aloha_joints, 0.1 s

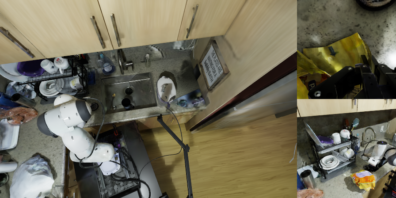R joints -23 13 26 -160 -35 177 -99, 376 90 202, 10 8 -99, -70 -70 -12, 9. Camera -156 -297 1464, 34 -15 -93, -40 -92 0
[-0.395, 0.220, 0.445, -2.796, -0.614, 3.094, -1.721, 0.10]

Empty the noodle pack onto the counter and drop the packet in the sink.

[-0.613, 0.260, 0.667, -2.774, -0.457, 3.021, -1.879, 0.00]
